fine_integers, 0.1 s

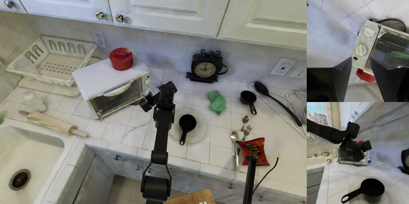R 514 -124 170, 93 7 -37, -22 90 -37, 36. Camera -7 -6 820, 56 -12 -82, -23 -97 -1
51400,-12444,16972,-4777,18996,-2232,3588

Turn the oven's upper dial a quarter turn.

51506,-12252,16820,-4782,19025,-2256,3509
